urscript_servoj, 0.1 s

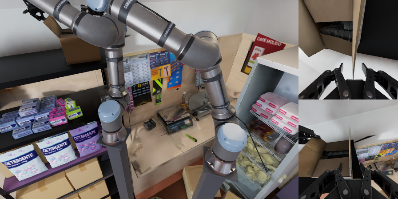R joints 1 -117 -37 -80 60 46, 258 462 592, 50 52 -69, 61 -78 -15, 64. L joints 6 -88 -61 -122 50 231, 263 749 591, 64 6 -76, -55 73 -41, 65. Camera -538 -82 748, 77 23 -60, 29 -96 0
servoj([0.0140, -2.0481, -0.6398, -1.3899, 1.0450, 0.7997]) # right
rq_move(67) # right
servoj([0.1028, -1.5324, -1.0574, -2.1330, 0.8663, 4.0362]) # left
rq_move(65) # left

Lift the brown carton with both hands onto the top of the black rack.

servoj([0.0119, -2.0519, -0.5950, -1.4257, 1.0513, 0.7896]) # right
rq_move(1) # right
servoj([0.1409, -1.5114, -1.0284, -2.1891, 0.8632, 4.0752]) # left
rq_move(1) # left
